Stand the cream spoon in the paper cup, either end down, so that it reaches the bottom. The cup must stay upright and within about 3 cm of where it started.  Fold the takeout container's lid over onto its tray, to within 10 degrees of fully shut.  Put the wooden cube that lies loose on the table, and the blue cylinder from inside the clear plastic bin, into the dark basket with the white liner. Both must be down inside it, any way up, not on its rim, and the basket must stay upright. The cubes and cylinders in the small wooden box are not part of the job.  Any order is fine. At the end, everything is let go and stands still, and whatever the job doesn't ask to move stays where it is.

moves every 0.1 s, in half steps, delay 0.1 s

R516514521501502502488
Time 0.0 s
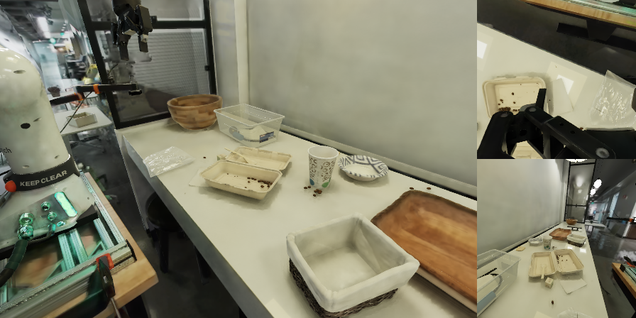C528 R427512421504594468416521551089e353439349

R531528542503506500488
R547540560504508502490
R544536555502510503500
R547536560502512503500
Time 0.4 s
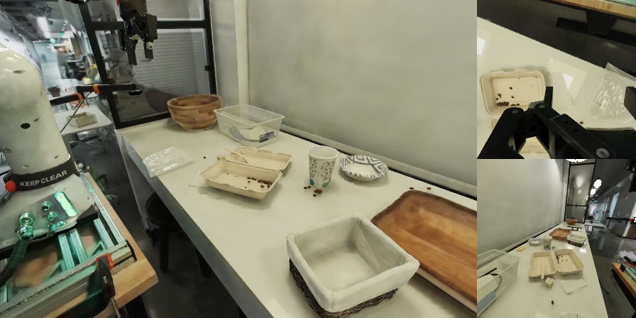C528 R431517427504595469417520552076e357437352

R552534566502512503500
R558536574505512504500
R547526562502512503500
R548528564502512503500
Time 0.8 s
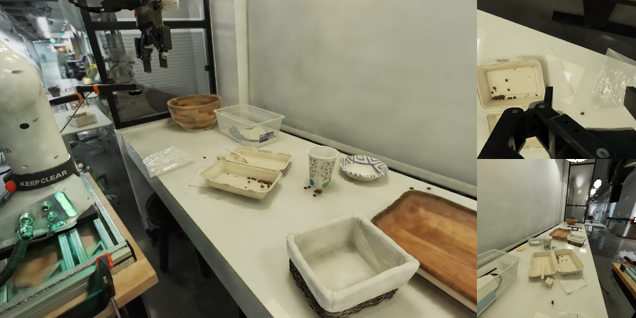C528 R437523435502596471419518555076e365434361

R552530569502512503500
R556534575504512502500
R547528562504512502500
R548532564502512503500
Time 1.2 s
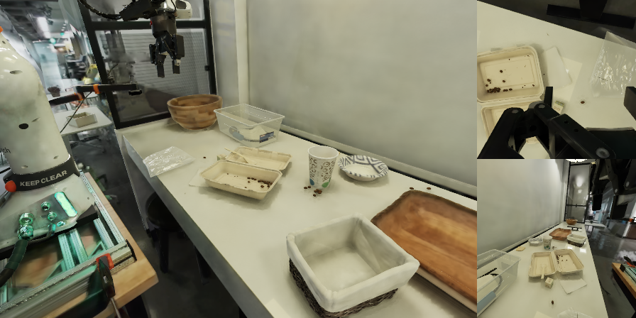C528 R444529443499596472421516559076e374432369

R552532569504512502500
R556536575504512502500
R548528564504510502500
R549532566502510503500
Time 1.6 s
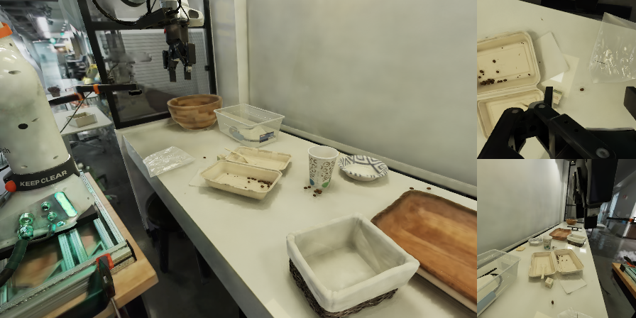C528 R450534452497597474423514562076e383432377

R553534570504512502500
R558538577504512502500
R550530563503512500500
R551532564504512502500
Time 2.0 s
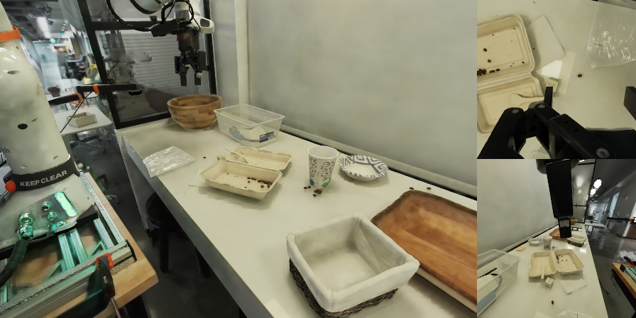C528 R456540460495597476425512565076e391434385

R556534568504512502500
R561536574504512502500
R551530564503510500500
R552534566503510500500
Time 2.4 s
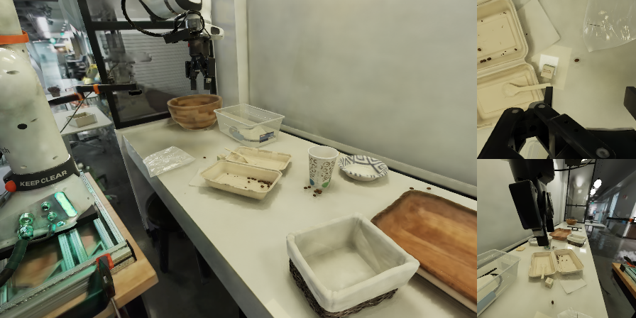C528 R462546469493597478428510568076e400438392

R556536568503510500500
R562538573503512500500
R554532562503510500500
R558534564503510500500
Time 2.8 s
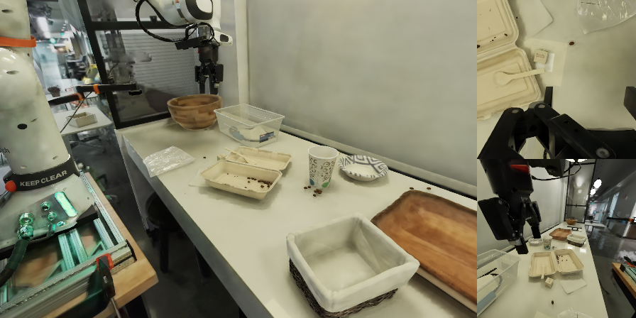C528 R468551477491598481430508571076e408443399

R560536567503510500500
R565540574503512500500
R557532562503510500500
R558536564503510500500
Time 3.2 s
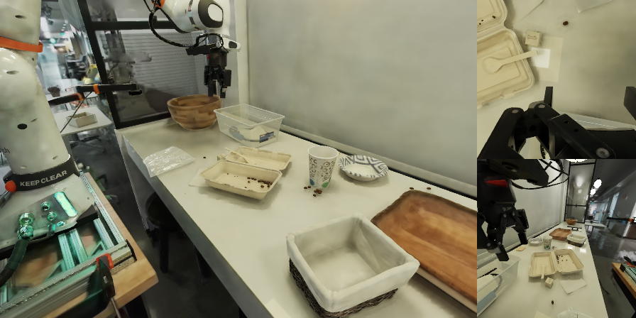C528 R475557486489598483433506574076e415449406

R559536566503512500500
R564538572503512500500
R553532560500510500500
R553534560501510502500
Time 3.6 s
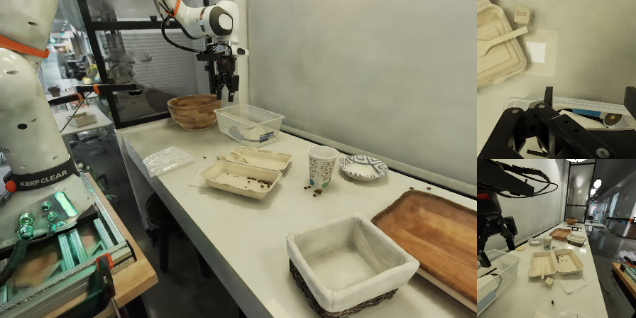C528 R482563494489598486436503576076e422458412

R554536565500512503500
R557538572500512503500
R546530561498510501500
R546540561500510503500
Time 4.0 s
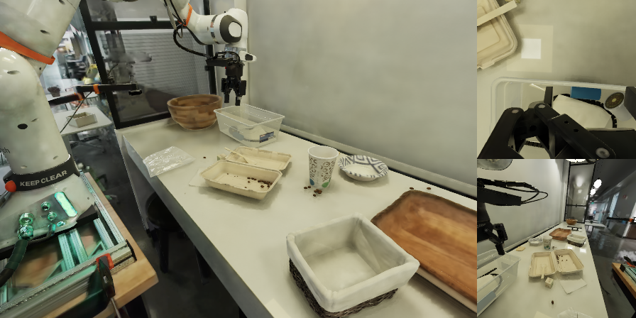C528 R489569502487598488439501579076e427468418

R544548562501512502500
R547554562501512502500
R537544552501510502500
R523548538500508503500
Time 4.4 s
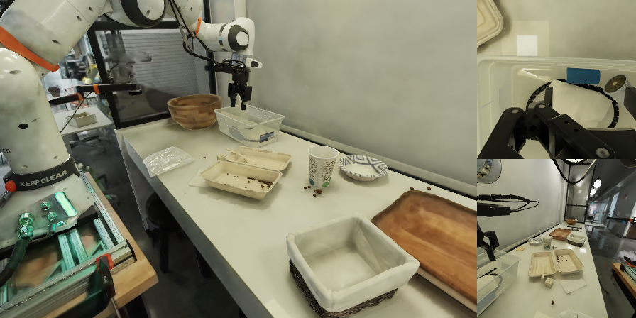C528 R495576509486599490441500581076e431480424

R512544526498506501500
R505540516
R503532510
R502524509
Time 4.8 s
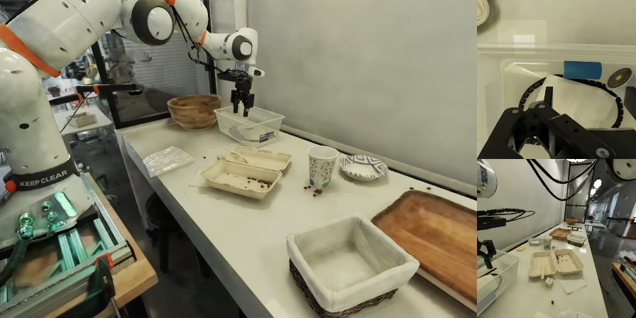C528 R495584512485598490442500581076e433489427

R504518509
R506516508
R507516510
R507516510
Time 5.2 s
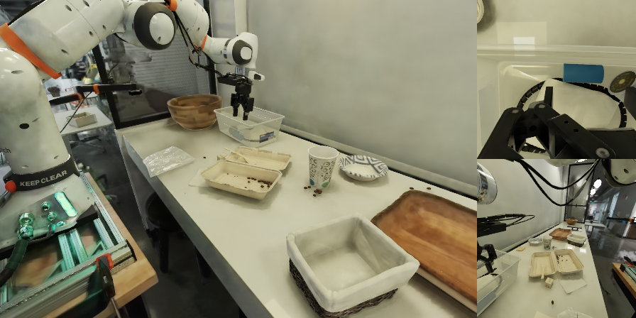C528 R495587512484598489442500581076e433491427

R507518510
R507512510
R507506510
R507500510
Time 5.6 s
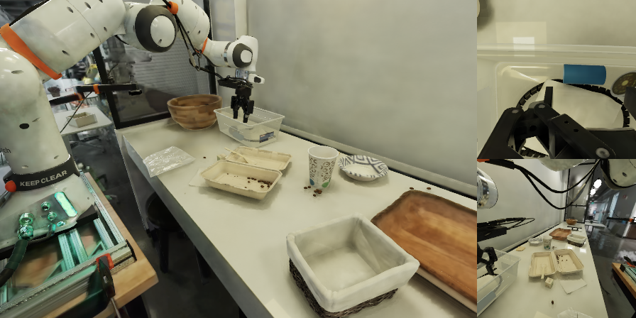C528 R495590512484598489442500582076e434492428

R507498510
R503498508
R502500506
hold
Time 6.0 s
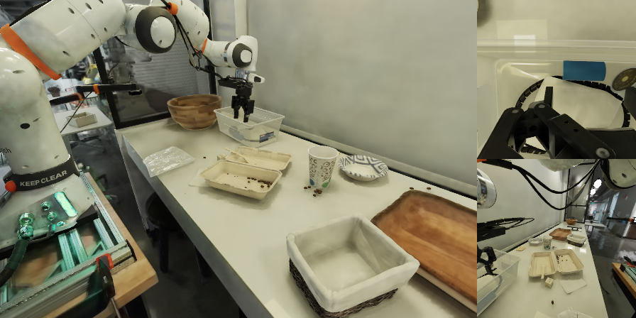C528 R496589513486598489443501582076e433493428

hold
hold
hold
hold
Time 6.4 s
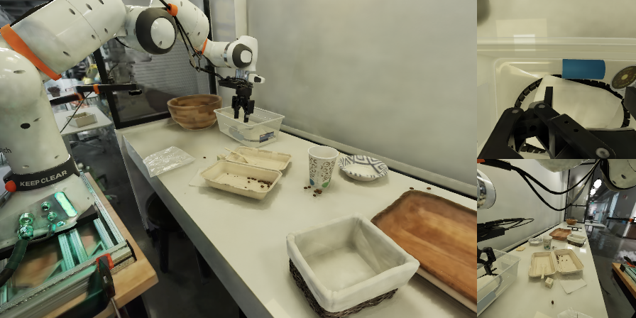C528 R496590513486598490444501583076e433494429

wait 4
R492518499
R487536500500502500500
R483552498
R480562497
R481562494
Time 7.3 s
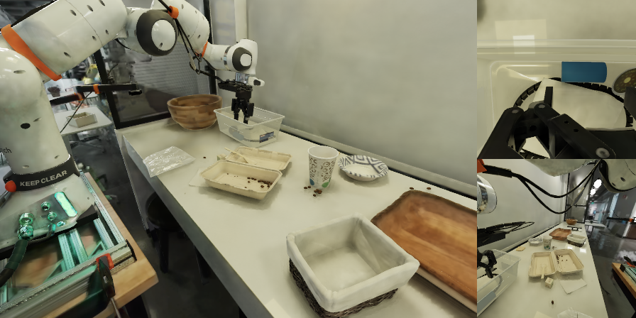C528 R495595513485598490444500583076e433495429

R484554495
R488536494
R491528494
R491522494
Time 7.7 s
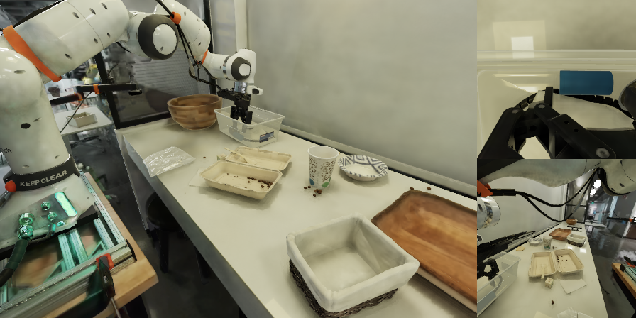C528 R493602512485598490444500583076e433497429

R491522494
R492520493
R491520492
R491520492
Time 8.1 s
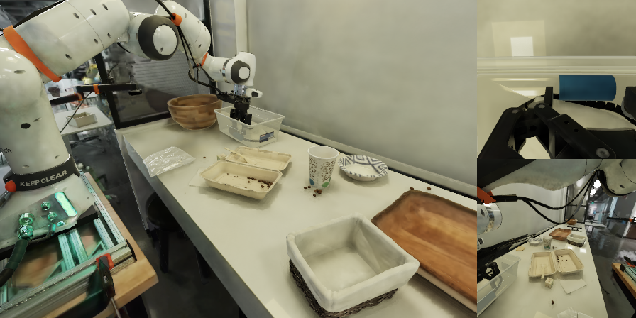C528 R492605512485598490444500583076e434497429

R491520492
R493518490
R494514492
R495508494
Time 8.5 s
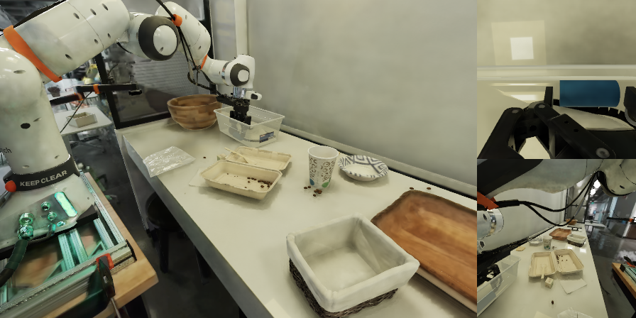C528 R492607511485598490444500583076e434498429

R496504495
R496502495
R496502495
R496502495
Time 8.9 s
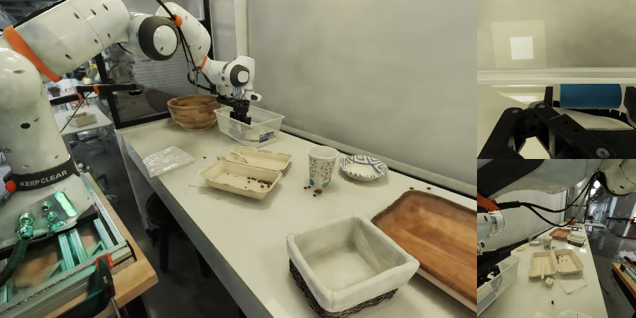C528 R492608512485598490444500583076e434498429

R496498495
R498494494
R499492496
R499492496
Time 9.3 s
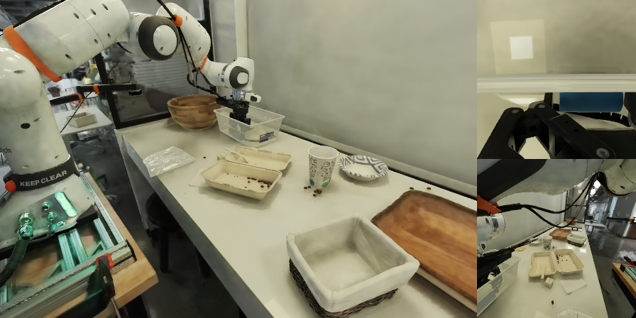C528 R491609511485598490445500583076e434497429

R499494496
R500496497
hold
hold
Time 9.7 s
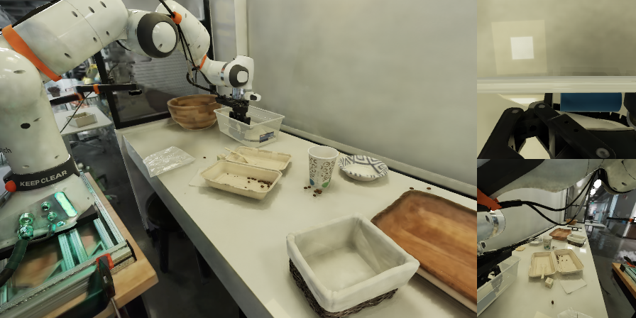C528 R491608511485598490444500583076e433496429

hold
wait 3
R503502500500502500460
R501502502500502500460
R501502502500500500460
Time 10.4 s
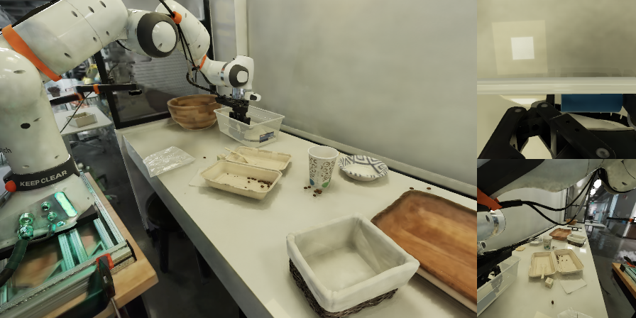C528 R491608511485598490445500583063e433496429

R501502502500500500460
R501502502500500500460
R501502502500500500460
R501502502500500500460
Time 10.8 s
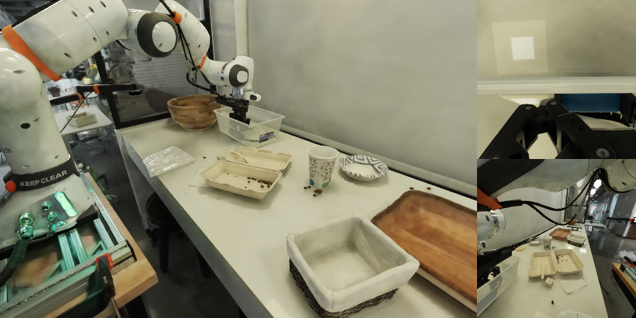C528 R491608511485598490445500583059e433496429

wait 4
R505476506
R510450510
R514418512
R514394512
R511368512
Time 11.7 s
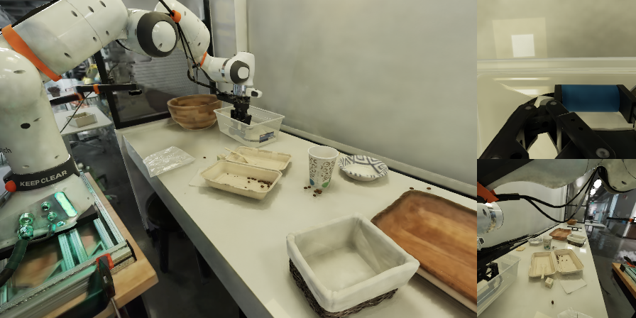C528 R494601512487599490445501584059e433494429

R510354510
R507346510
R506346511
R500392507
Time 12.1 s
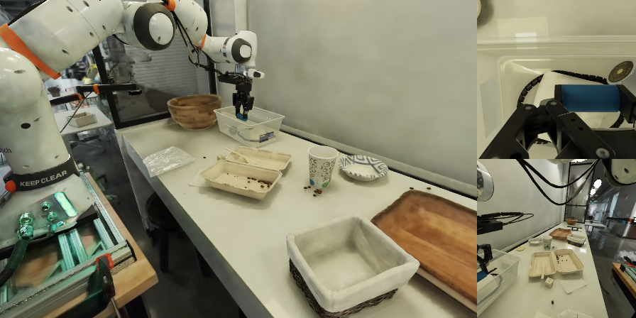C528 R497579514487599490446502584059e432491428

R495440506
R491480504502498506490
R488500501500498507490
R488502501500498507490
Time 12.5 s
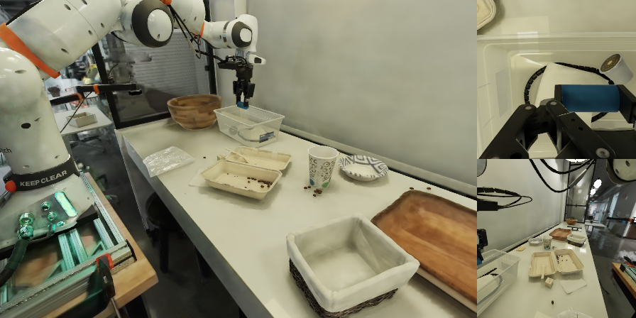C528 R498572514488599490446502584059e432490428

R490500503502498506490
R492498506504498505490
R493496508
R495496506
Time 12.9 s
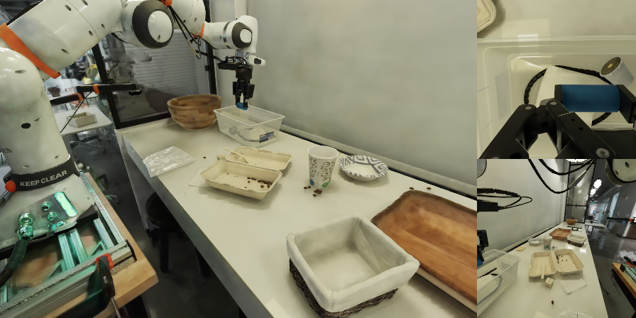C528 R497572514487599489446502584059e432490429

R497498502
hold
hold
hold
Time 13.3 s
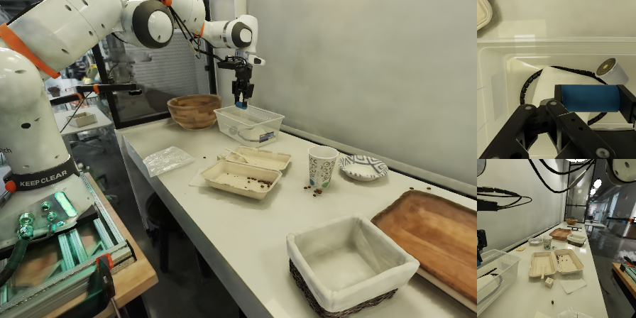C528 R496572515486598490445500583059e432490429

hold
hold
hold
hold
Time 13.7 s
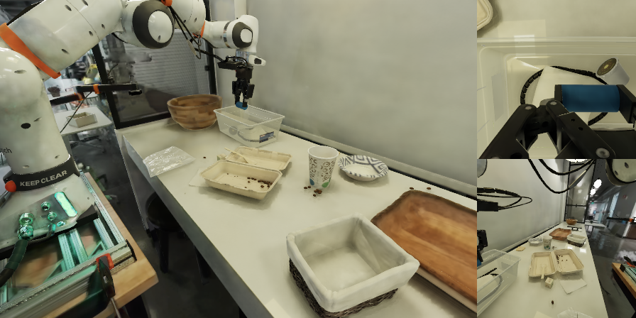C528 R497572515485598490445500583059e432490428

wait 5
R507500470499508498490
R514502442499516498490
R518500414498524497490
R512492419498522497490
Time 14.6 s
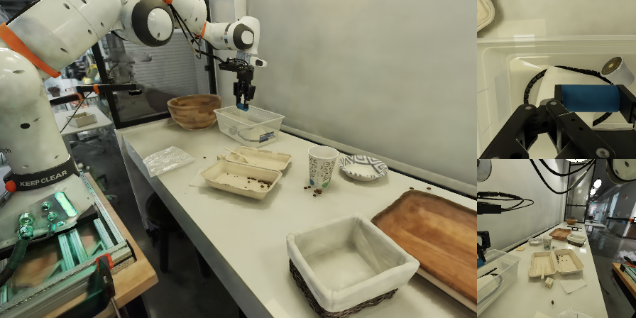C528 R500574511485599492448500586059e433487426

R506484408496524498490
R502482403496526498490
R504486395496528495490
R500488410496524495490
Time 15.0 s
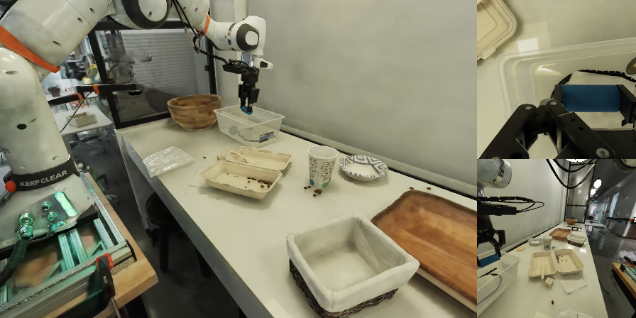C528 R503574499484599493457500590059e434477419

R502488406496526495490
R502488403496528495490
R506490398496530495490
R502488413496524495490
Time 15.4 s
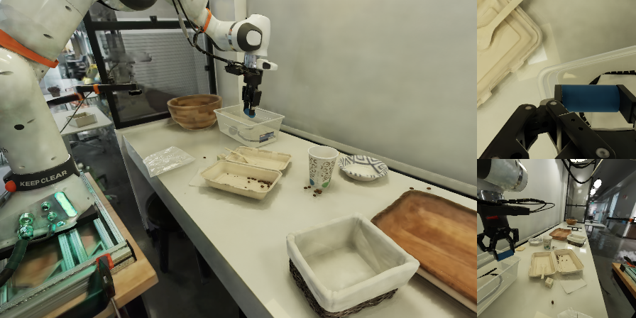C528 R506574487484599494468501595059e433469413

R504488412498526494490
R504488409498526494490
R507488402498530494490
R503488418498524494490
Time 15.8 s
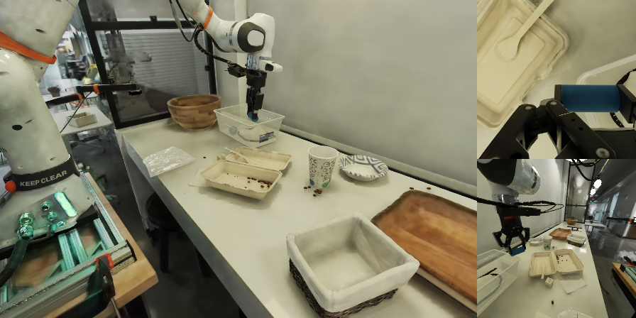C528 R508574476485599494477502597059e432464408

R505488416498526494490
R505488414498526494490
R509488406498528494490
R506488421499524496490
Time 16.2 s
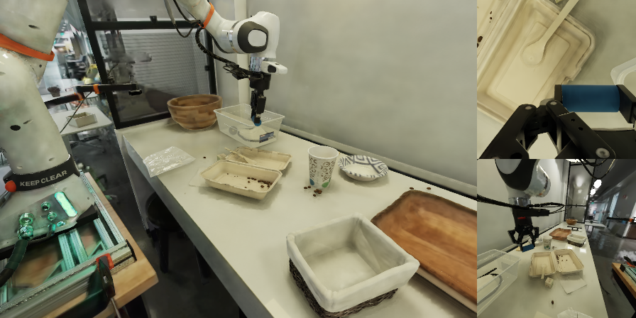C528 R511575462486599495489503599059e431459403

R507486420499526496490
R508488417498528494490
R510488410498530494490
R506488425498524494490
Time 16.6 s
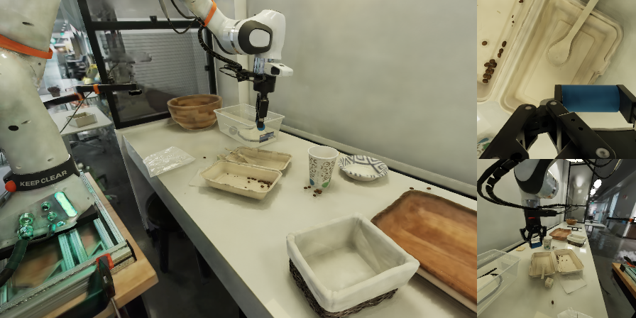C528 R514575450486599496501504600059e430456399

R507488422501524494490
R509488418501526494490
R510488410500528493490
R508486424499524496490
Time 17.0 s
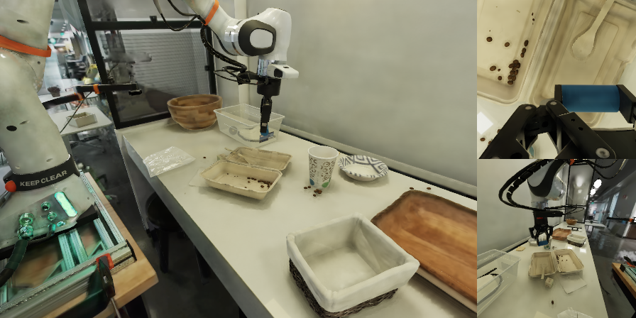C528 R517575438487599497512504599059e429453395

R508486424499524496490
R510486423499526496490
R512488413500530493490
R509490428500524493490
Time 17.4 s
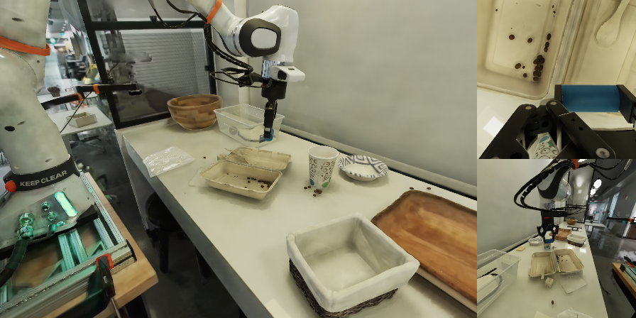C528 R519575426488599498523505597059e429452391

R509490426498524494490
R510488423499526496490
R514488415499530496490
R510488430501524494490
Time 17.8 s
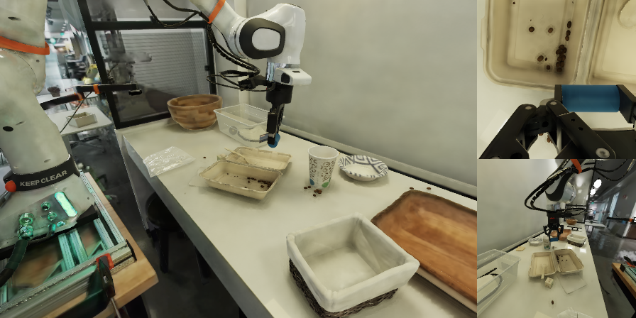C528 R522576414488599498533505594059e428451388

R512488426500524493490
R511488424498526494490
R513488418498528494490
R511488432499524496490
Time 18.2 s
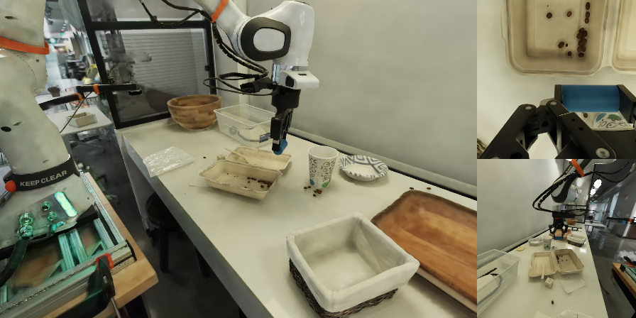C528 R525576402490599499544505590059e429450385

R513488428501524494490
R514488425501526494490
R516490415498528494490
R513490430499524496490
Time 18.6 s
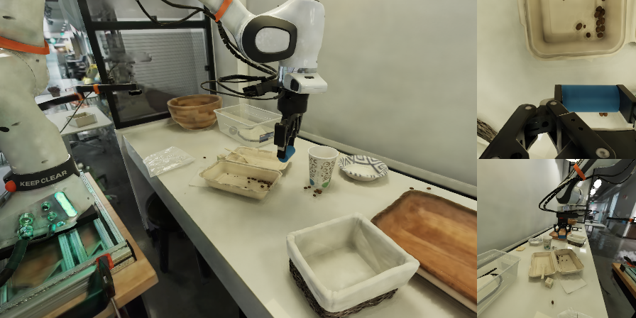C528 R527576390491600500553505584059e430450382

R514490429499524496490
R518492427499526496490
R523494418498528494490
R521494432498524494490
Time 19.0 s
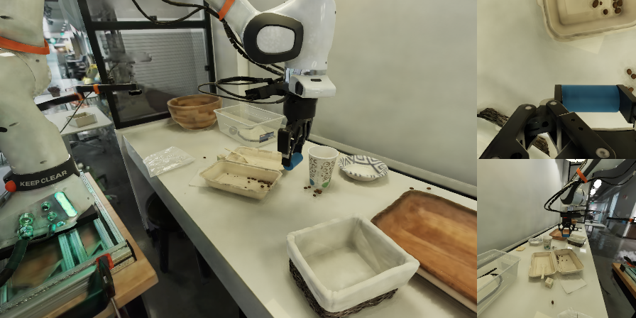C528 R529575379492600501562504578059e430450379

R524496429498524494490
R526498425498526494490
R530500417498528494490
R530502430498524497490
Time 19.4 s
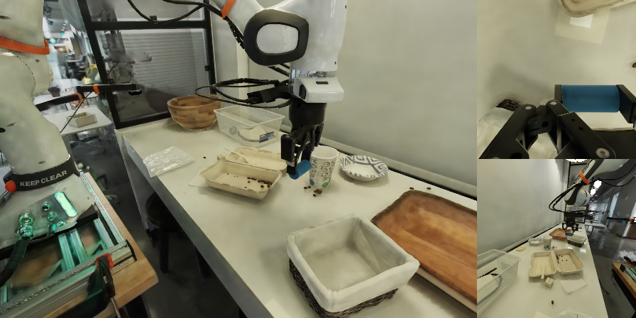C528 R531575367494600501571503571059e431450376

R535502426498524497490
R537502422498526497490
R538502414498528497490
R534500429498524497490
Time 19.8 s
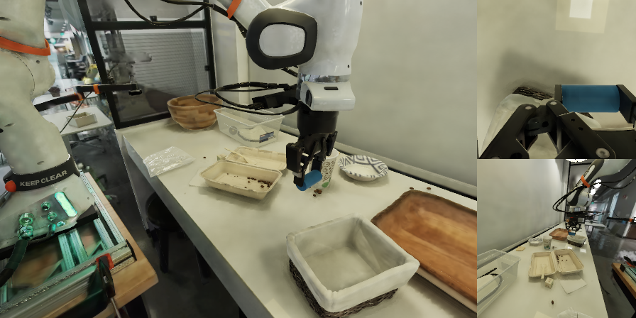C528 R533575357495600502577502563059e433452374

R534500425496524498490
R535500424496526498490
R538500414496528498490
R532500429497522500490
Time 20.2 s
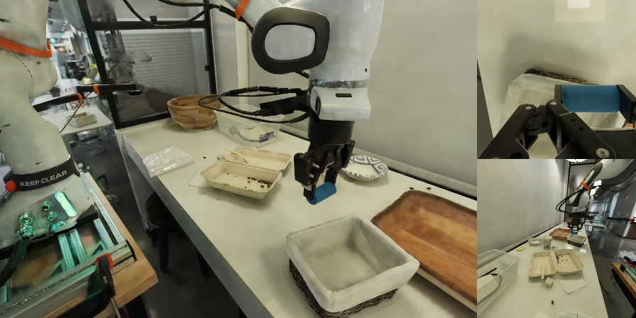C528 R537576344498600501585501553059e436454371

R531502424497524500490
R532502423499526498490
R535500414499528498490
R530500427498522501490
